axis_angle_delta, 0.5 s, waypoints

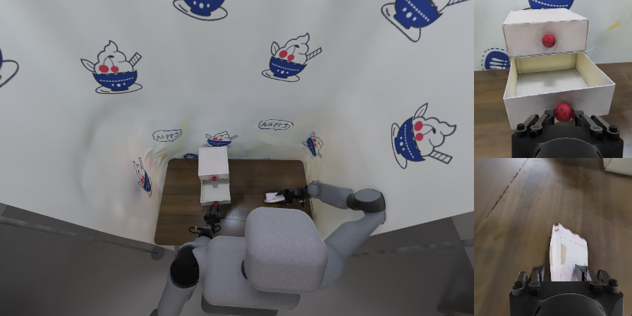R 414 -201 29, 1 56 -83, 96 23 17, 51. L 322 191 122, 88 -7 -47, -7 -100 0, 29. Camera -10 60 1362, 47 2 -88, 6 -100 2

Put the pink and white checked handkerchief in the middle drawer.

right position: -0.1 0.2 -0.3; rotation: 0.70 -0.70 -0.17 0.3; gripper: 0.0
left position: 0.0 0.0 0.0; rotation: 0.43 0.54 0.72 0.1; gripper: 1.8
